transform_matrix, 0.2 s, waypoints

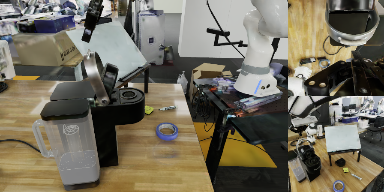R 771 221 473, 41 -2 -91, 3 100 -1, 2. Camera 703 781 590, -15 -86 -49, -99 17 1
matrix: -0.910 0.030 0.414 0.771 0.025 1.000 -0.019 0.221 -0.414 -0.007 -0.910 0.473; gripper: 0.002

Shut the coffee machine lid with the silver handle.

matrix: -0.912 0.037 0.408 0.806 0.033 0.999 -0.017 0.220 -0.408 -0.002 -0.913 0.452
